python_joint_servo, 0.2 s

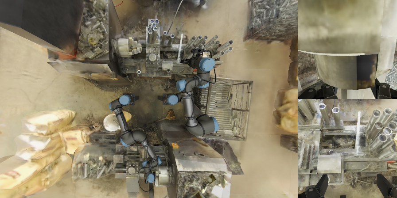R joints -74 -55 -111 -79 82 15, 372 -351 1329, 46 -3 -89, -2 -100 2, 87. L joints 118 -160 -25 -53 61 -62, -1006 42 1042, -65 19 -74, -74 6 67, 58. Camera 51 10 2105, -4 -1 -100, 0 -100 1
right.servo_j([-1.289, -0.954, -1.944, -1.383, 1.432, 0.264])
right.gripper.move(0.087)
left.servo_j([2.061, -2.799, -0.442, -0.922, 1.062, -1.086])
left.gripper.move(0.058)

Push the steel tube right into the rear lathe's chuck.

left.servo_j([2.057, -2.793, -0.457, -0.911, 1.065, -1.091])
